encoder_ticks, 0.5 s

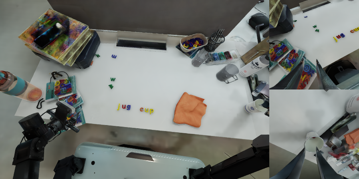R joints -40 131 135 -82 -2 -90, 370 -612 128, 15 -12 -98, 75 -63 19, 27. L joints 28 49 36 -37 33 44, 250 316 131, 70 -27 -66, -44 -89 -11, 32. Camera 157 11 739, 36 4 -93, 8 -100 -1
1595,3543,3588,1117,2028,1021,27,2365,2607,2454,1626,2425,2546,32

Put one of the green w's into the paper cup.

1766,3333,3274,1215,1976,1171,27,2365,2607,2454,1626,2425,2546,31
